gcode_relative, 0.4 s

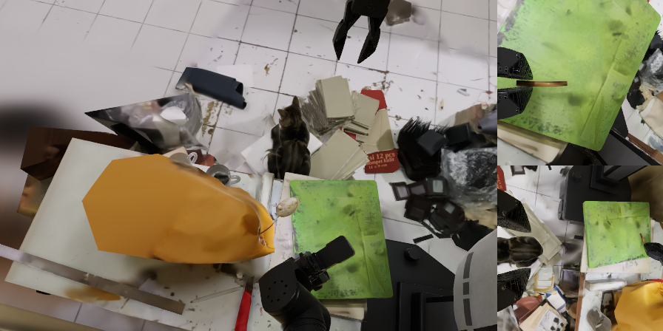R 342 -544 308, 5 48 -87, 99 8 10, 49. L 308 -38 66, -41 -22 -89, -61 79 8, 8. Camera 481 103 1050, 7 -38 -92, -98 -19 0

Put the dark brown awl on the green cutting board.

T1 G91 G1 X0.0 Y0.0 Z0.0 A0.0 B0.0 C0.0 S49.6
T2 G91 G1 X-30.9 Y-19.0 Z-5.8 A0.0 B0.0 C0.1 S0.0
